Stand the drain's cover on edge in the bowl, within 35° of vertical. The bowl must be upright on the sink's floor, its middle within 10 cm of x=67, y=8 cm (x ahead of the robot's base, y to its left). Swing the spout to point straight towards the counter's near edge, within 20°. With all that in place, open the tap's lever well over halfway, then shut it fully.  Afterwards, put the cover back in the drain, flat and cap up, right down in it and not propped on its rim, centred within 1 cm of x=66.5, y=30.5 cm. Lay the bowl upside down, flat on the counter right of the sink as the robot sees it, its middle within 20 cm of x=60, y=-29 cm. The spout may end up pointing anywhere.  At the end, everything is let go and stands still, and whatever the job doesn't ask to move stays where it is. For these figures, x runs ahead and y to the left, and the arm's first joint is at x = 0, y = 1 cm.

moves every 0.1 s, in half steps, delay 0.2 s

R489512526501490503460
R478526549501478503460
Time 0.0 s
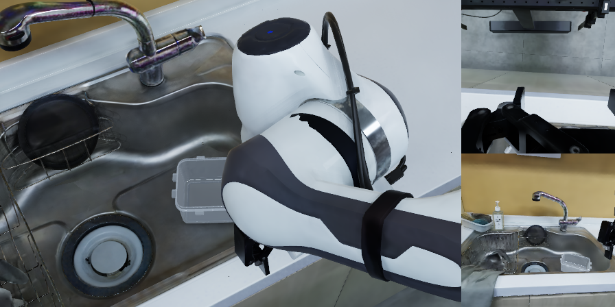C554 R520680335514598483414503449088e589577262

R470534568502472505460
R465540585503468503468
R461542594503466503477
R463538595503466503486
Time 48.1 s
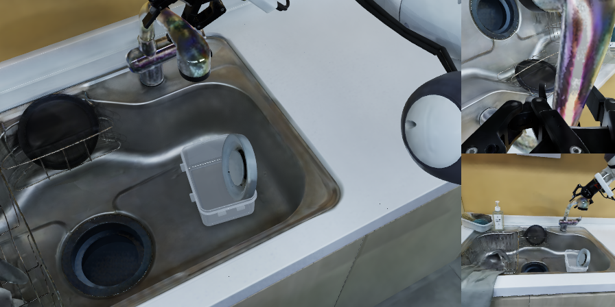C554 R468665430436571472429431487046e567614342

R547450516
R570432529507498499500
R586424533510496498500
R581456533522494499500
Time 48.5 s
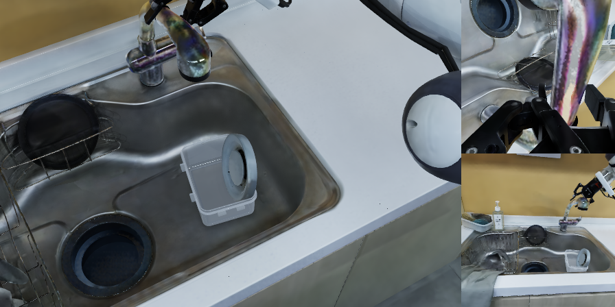C554 R470662432436572473428431488046e568613342

R567490531536492498500
R552522527545490498500
R543544521549490497500
R542552514552488496500
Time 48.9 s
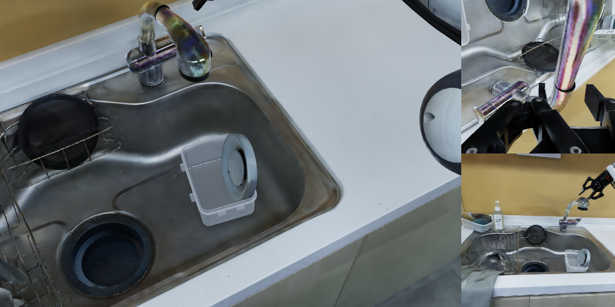C554 R480655439435574483429433480046e571610340

R546552509553488495500
R547548507552490496500
R546544505552490496500
R542542503551490498500
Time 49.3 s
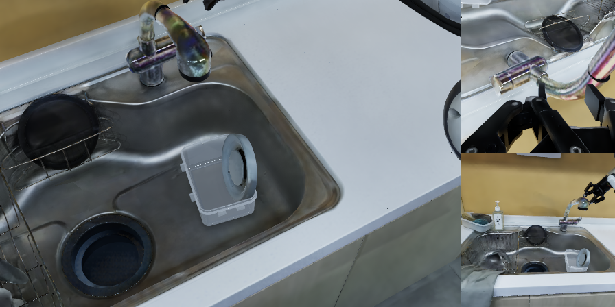C554 R485662446437577501429442461046e574603335

R540540504550490500500
R537542505550490500500
R534544508550490500500
R524556515550490500500
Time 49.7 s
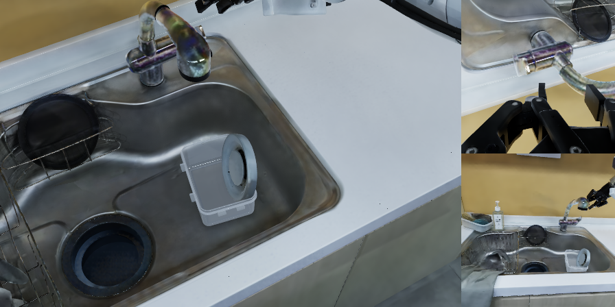C554 R490669451437575520429456445046e577598330

R512564523550490500500
R488572527537492501500
R466576533522494501500
R458564532512494503500
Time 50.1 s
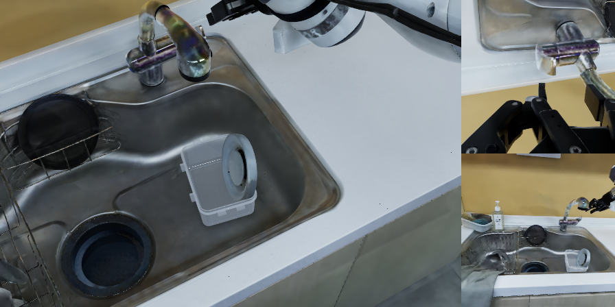C554 R494678454438569537430472434046e579598330

R452548536507496505500
R449536541507496505500
R452528545505496504500
R456528546505496504500
